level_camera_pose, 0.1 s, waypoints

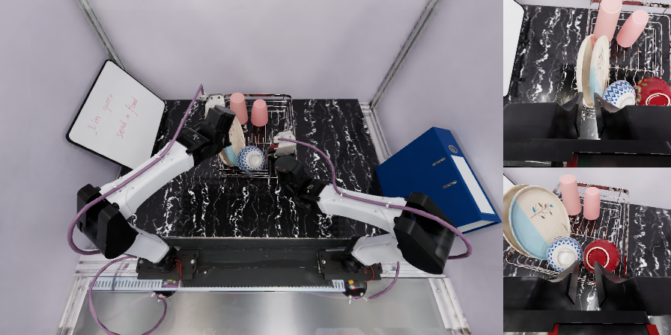R 70 667 442, -21 26 94, 98 0 22, 29. L -117 619 491, -6 56 83, 100 -1 8, 20. Camera 854, -1 86 51, 100 1 0
R517667360479526594598500522029 L471655373494556583600499508020

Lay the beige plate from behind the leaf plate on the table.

R524665361488523597599497513028 L470656372493558581600501507021
